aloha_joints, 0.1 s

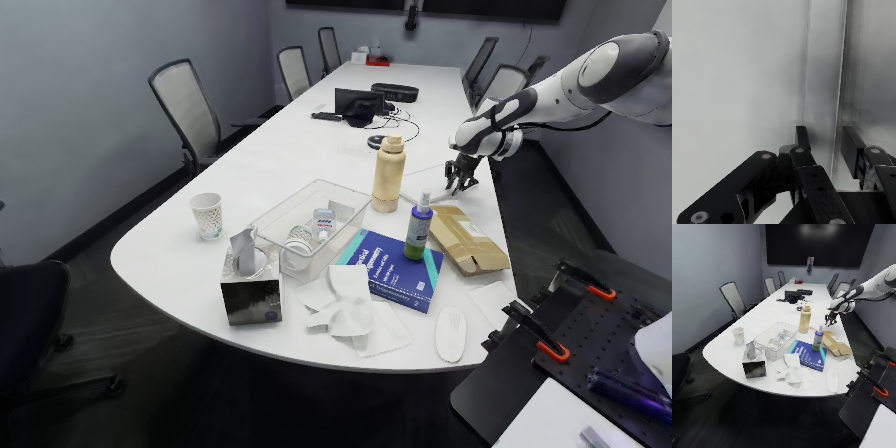R joints -44 80 14 -57 -13 148 -117, 657 -432 26, 22 -3 -97, -97 11 -22, 29. Camera 131 572 597, 62 -53 -58, -63 -78 4
[-0.759, 1.399, 0.240, -0.994, -0.226, 2.577, -2.044, 0.34]

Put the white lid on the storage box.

[-0.777, 1.300, 0.240, -1.114, -0.227, 2.587, -2.029, 0.00]
